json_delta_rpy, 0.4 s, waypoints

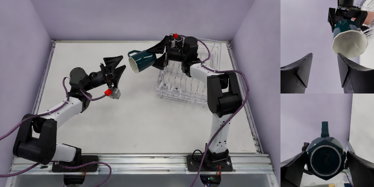R 442 -35 240, 26 96 -7, -8 -5 -100, 78. L 354 87 299, 37 -92 10, -15 -17 -97, 50. Camera -165 16 968, 49 -1 -87, 0 -100 1

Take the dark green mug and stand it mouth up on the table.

{"right": {"position": {"x": -7.1, "y": 2.0, "z": 16.8}, "rotation": {"roll": 1.5, "pitch": -2.1, "yaw": 1.8}, "grip": 0.42}, "left": {"position": {"x": 5.7, "y": -16.4, "z": 4.7}, "rotation": {"roll": 8.5, "pitch": -6.2, "yaw": -3.7}}}
